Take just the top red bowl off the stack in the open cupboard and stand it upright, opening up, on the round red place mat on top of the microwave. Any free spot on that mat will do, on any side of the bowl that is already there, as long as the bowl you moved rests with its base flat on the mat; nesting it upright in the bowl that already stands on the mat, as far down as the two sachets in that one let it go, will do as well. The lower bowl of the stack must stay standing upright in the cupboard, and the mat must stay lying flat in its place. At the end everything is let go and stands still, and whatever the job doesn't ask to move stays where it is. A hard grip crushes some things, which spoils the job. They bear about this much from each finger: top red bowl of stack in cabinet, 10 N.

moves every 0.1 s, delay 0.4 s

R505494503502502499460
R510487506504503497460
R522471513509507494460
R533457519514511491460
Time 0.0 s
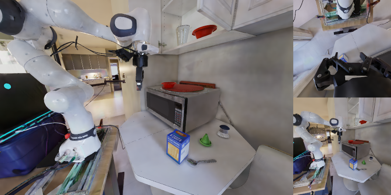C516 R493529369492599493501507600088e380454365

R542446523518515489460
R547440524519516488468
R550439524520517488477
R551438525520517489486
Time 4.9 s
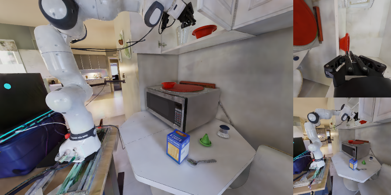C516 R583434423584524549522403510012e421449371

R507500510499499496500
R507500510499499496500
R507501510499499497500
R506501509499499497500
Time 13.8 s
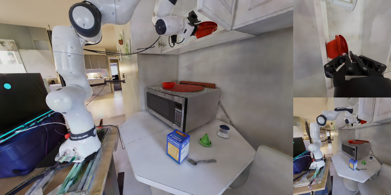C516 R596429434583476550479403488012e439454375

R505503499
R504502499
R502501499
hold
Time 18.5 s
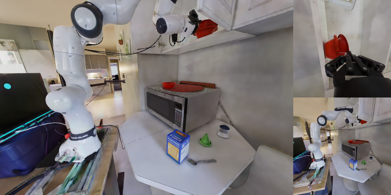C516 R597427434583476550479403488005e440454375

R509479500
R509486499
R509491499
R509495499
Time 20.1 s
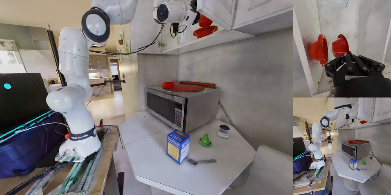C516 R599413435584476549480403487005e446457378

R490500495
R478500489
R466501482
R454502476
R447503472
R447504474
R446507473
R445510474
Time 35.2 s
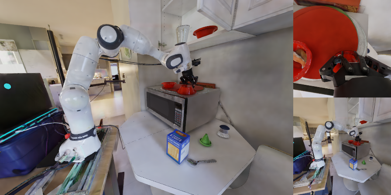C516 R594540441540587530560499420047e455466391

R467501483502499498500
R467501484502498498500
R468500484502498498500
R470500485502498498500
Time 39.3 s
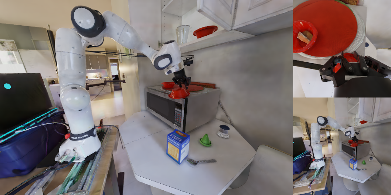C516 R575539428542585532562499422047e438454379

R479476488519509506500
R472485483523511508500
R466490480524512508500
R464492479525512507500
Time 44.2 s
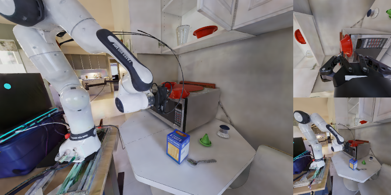C516 R540543399575507565495600495047e413450349

R501502501501499498476
R502504502502499496476
R505509504504499492478
R506515504506500489488
R507521505506499487500
R507526506506499487500
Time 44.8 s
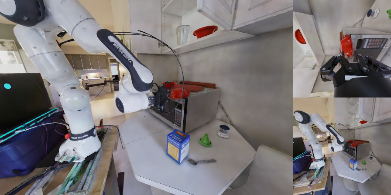C516 R540543400575506565496600495039e414450350

R508526508504499488500
R509525509504499489500
R511519511502498492500
R512513513500498496500
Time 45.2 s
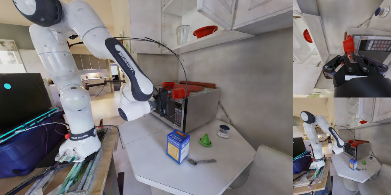C516 R542544400575492565508600503022e425450358

R510508511
R508501510
R506496509
R505496508
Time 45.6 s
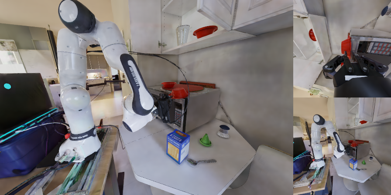C516 R545549402574481564519598507022e441455372

R505497508
R505499509
R505500508
R504502507
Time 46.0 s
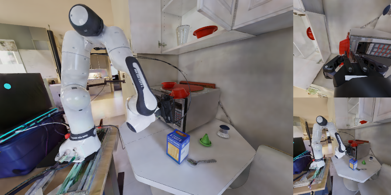C516 R548550404573481565521598506022e445457377

R503503506
R502503504
R501503504
R500503503
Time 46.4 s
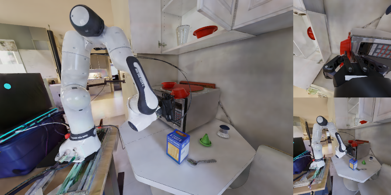C516 R549549406573479565522597506022e445457377

R500503503
R500502503
hold
hold
hold
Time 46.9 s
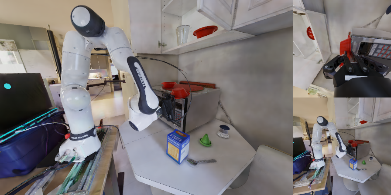C516 R549549406573479566522597506022e445457378

R500498499
R500498499
R500498499
R499498499
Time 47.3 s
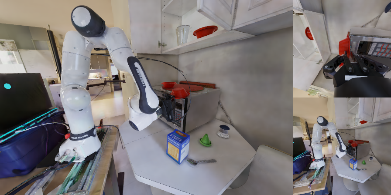C516 R550550407573481566520598507022e445457378

R499498499
R499498499
R499498499
hold
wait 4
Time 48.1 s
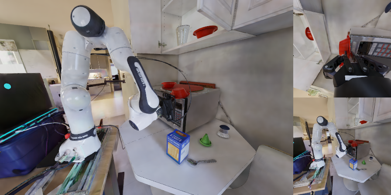C516 R550550407573481566520598507022e445457378

R499501500500500500481
R500500500500500500481
R500500500500500500484
R500500500500500499494
hold
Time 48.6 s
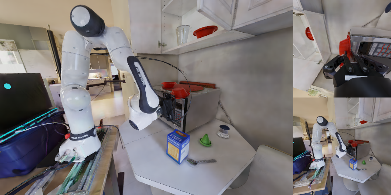C516 R550549407573481566520598507021e445457378

hold
hold
hold
R500498500501500500496
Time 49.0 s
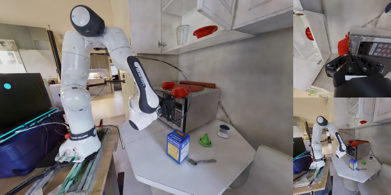C516 R550549407573481566519598507004e445457378

R500496500
R500491500501499502497
R500486500502499504498
R500480500501498506498
R499475501501497508498
R498471502498496509498
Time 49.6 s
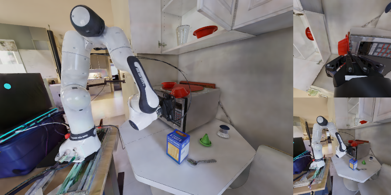C516 R550549407573481566520598507003e444456377

R499469502496495509498
R499468503492494509498
R499469503489493510498
R500472503488493509498
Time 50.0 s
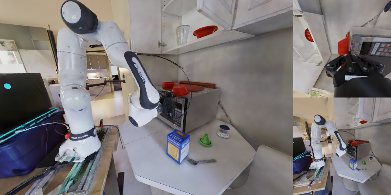C516 R550547407574483566515598508003e440454373

R500475503489493508498
R500481504491494506498
R500488504493495505498
R501494504495497504498
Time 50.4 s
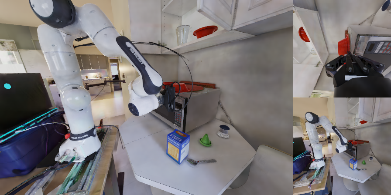C516 R550539407571497570504600500003e426450361

R501498503497498503498
R502500503498498502498
R502501502498498502498
R502501502
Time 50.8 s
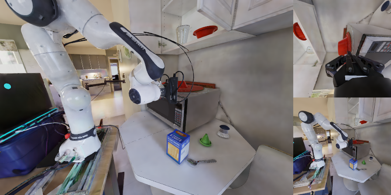C516 R550533407568506573500600492003e418450354

R502501502
R502500502
R502500502
R501500502
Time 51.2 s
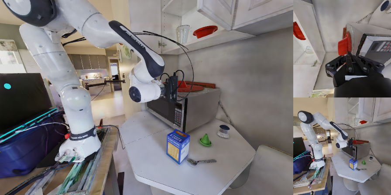C516 R550533407567507574499600491003e418450353

hold
hold
hold
hold
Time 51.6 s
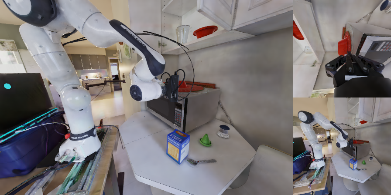C516 R550532408566509574498599490003e418450353

R501498502497499500498
R502495504494498499498
R504488509487494499498
R505480513482492499498
R506474516479490498498
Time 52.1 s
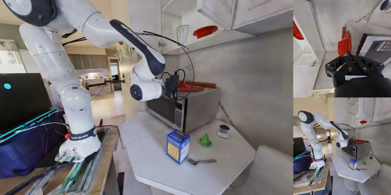C516 R550533408566510574497599489003e418450353

R506470517478490498498
R505471517477489498498
R505473517477489498498
R505477517477489497498
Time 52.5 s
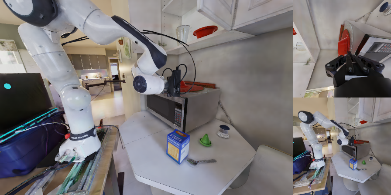C516 R551532410562518576498598478003e417450353

R506480516478489496498
R506485514479487494498
R507489512481486493498
R509494510481485492498
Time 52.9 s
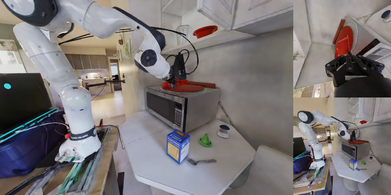C516 R553522415553539576505588452003e414449353

R510497510481484492498
R510499512481483492498
R510499512481483492498
R510499512481482492498
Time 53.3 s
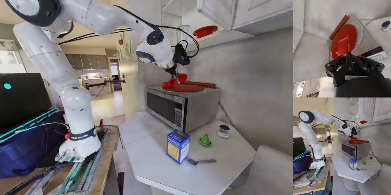C516 R555515420547551572519574435003e414449355

R509498512480482492498
R509499511480481492498
R509499510480481491498
R510501509482480491498
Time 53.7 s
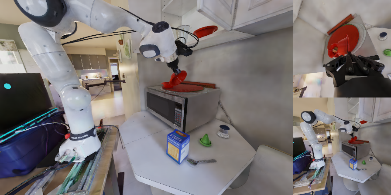C516 R558511423543560568536557426003e417449358

R511504508483479490498
R512507507484479489498
R512508507485478489498
R511509508486478489498
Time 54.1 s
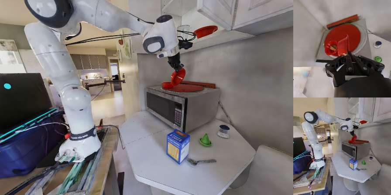C516 R560508427540568562552539424003e420449361

R511508508486477489498
R511508509486477488498
R511508509486477488498
R510509509486477488498
